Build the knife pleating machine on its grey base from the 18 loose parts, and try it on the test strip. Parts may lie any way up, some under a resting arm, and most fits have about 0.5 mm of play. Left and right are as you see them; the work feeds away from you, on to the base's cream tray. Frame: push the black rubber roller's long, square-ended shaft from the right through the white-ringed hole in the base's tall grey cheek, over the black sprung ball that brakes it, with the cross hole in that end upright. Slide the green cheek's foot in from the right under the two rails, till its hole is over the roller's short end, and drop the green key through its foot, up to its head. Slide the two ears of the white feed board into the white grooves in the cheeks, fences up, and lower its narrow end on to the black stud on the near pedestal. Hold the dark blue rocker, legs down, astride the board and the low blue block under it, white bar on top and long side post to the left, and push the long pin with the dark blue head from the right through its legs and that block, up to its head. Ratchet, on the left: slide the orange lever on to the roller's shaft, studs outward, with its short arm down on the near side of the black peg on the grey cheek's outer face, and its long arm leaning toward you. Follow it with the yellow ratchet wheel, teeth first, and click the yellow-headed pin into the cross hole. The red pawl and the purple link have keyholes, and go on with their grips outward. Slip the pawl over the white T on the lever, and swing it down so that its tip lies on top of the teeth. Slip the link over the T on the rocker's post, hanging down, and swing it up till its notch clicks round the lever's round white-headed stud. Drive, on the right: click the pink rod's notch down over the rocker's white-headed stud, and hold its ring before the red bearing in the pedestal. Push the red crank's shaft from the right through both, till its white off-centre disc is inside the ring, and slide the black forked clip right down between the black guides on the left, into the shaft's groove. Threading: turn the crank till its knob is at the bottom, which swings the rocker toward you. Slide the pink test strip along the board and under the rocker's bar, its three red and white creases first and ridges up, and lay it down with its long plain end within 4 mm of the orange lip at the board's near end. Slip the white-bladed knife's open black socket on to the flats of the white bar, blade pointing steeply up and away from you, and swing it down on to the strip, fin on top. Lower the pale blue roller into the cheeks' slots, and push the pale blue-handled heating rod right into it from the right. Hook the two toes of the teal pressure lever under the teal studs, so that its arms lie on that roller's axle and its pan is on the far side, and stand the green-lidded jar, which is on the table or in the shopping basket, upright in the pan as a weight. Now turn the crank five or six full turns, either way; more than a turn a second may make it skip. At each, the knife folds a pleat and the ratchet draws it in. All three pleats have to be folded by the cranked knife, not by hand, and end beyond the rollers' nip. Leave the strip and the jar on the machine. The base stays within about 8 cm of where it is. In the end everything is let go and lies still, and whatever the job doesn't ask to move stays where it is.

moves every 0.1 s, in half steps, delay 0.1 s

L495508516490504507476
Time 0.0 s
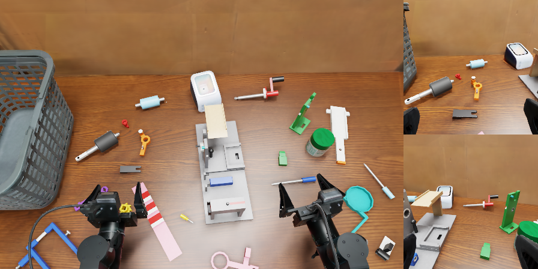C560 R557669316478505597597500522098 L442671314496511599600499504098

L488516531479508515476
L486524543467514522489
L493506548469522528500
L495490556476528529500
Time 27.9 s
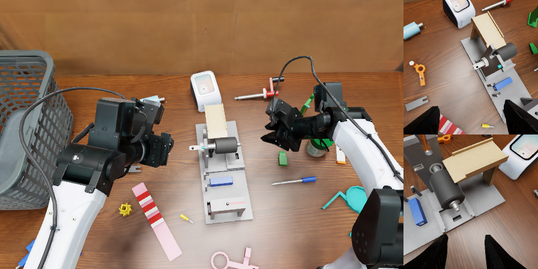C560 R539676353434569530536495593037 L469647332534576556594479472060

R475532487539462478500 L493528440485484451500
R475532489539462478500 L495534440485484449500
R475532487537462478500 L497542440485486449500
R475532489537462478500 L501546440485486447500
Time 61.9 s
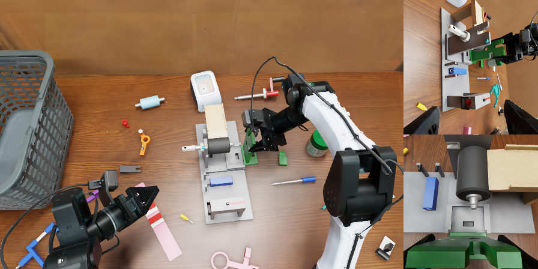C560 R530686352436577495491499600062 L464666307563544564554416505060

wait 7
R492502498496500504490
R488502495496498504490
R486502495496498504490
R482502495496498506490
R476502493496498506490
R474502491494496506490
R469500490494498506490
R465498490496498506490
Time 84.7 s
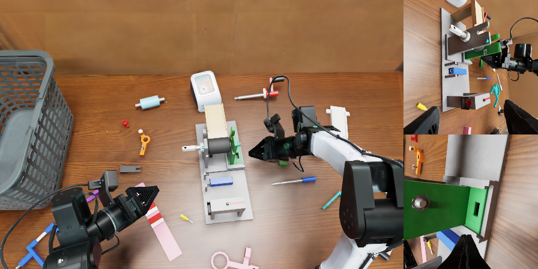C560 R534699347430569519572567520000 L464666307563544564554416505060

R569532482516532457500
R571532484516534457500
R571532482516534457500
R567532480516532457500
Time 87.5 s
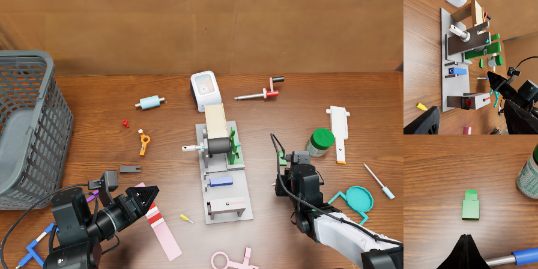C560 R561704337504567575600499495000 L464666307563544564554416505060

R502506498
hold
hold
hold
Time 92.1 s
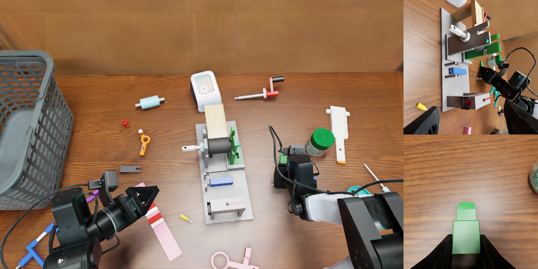C560 R563714343505573569600499494026 L464666307563544564554416505060

R480434533497520518490
R474444533491528526490
R468448532490532533490
R466448532490536535490
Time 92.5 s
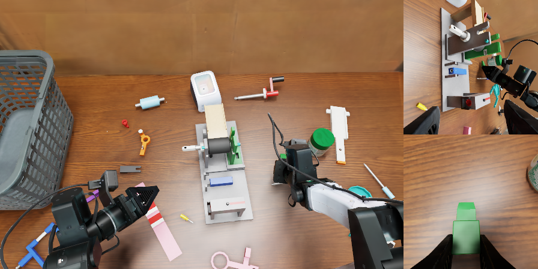C560 R561710344505582557599505484026 L464666307563544564554416505060

R464452532490536535490
R462458530488536535490
R461468526484536535490
R463472524480538535490
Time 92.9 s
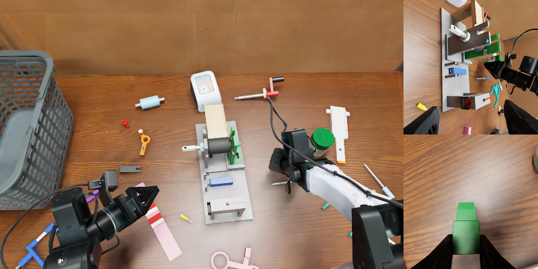C560 R556706346501589545593517466026 L464666307563544564554416505060

R465470526480538535490
R463470526482538535490
R465470524482536535490
R467474522480536533490
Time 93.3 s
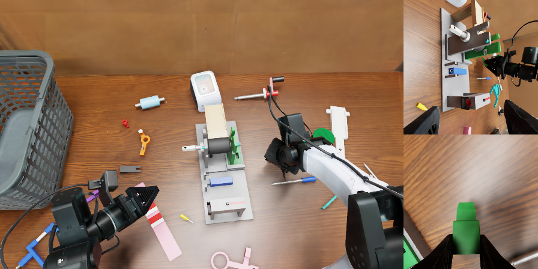C560 R551704346492595531582524448026 L464666307563544564554416505060

R465474522478536533490
R467474524478536533490
R469474524478538533490
R471474522476538533490
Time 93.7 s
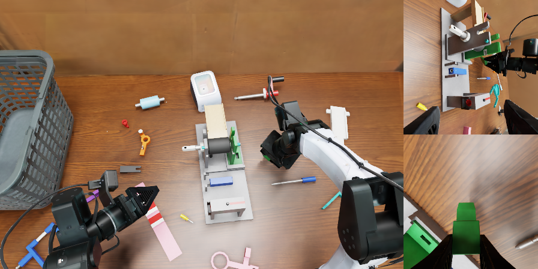C560 R546701347481597517569526432026 L464666307563544564554416505060

R469474520476538533490
R469474520476536533490
R469474520474536533490
R469476520474536533490
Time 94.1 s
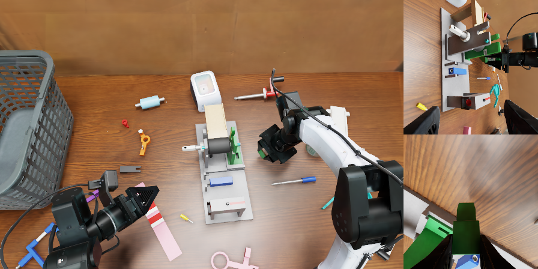C560 R541699348467594506552523418026 L464666307563544564554416505060

R469476520474536533490
R467476518472536532490
R467474518472536532490
R467474518472536534490
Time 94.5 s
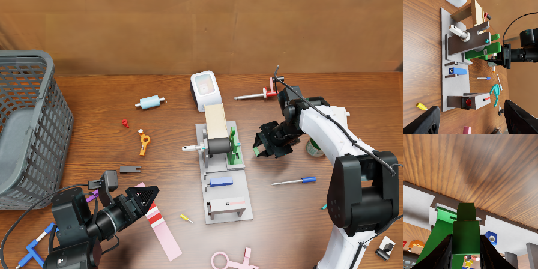C560 R536697350453588498535516408026 L464666307563544564554416505060

R469474516470536534490
R467476516470534534490
R463480516470534534490
R461488512477524523490
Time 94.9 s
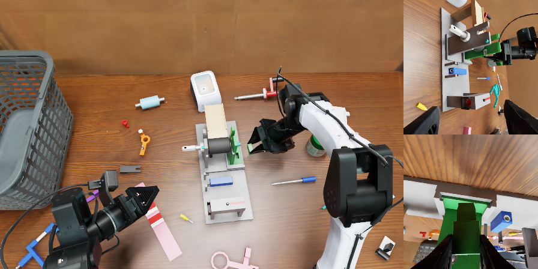C560 R531695351439579493518505402026 L464666307563544564554416505060

R464494508485516515490
R468496508492510508490
R472498507498506504490
R474504501
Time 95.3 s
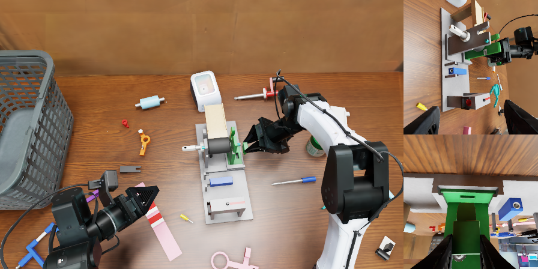C560 R528695352433574494511501401026 L464666307563544564554416505060

R478512495
R482518493
R483524489494500498490
R485522489494500498490
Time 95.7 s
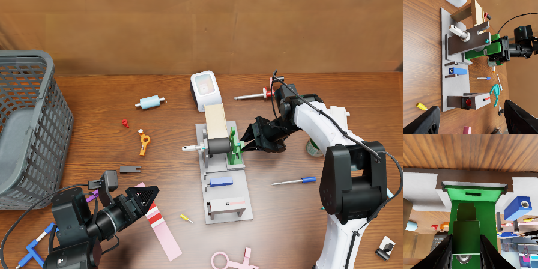C560 R526696353433574495510503401026 L464666307563544564554416505060

R487518489494500498490
R489514491494500498490
R491512490
R491512490
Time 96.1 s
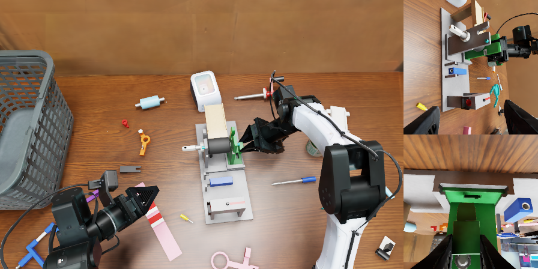C560 R525697352433574494510502401026 L464666307563544564554416505060

R494510492
R498506496
hold
hold
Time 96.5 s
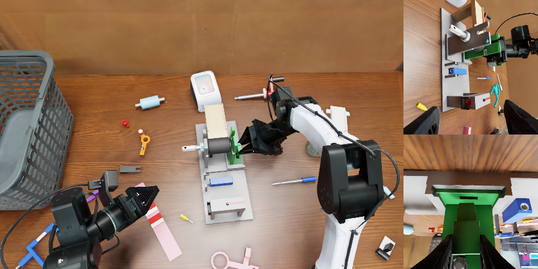C560 R524698351433574493510500401026 L464666307563544564554416505060

hold
R502508500
R502514500498500496490
R502512500
R502514500498500494490
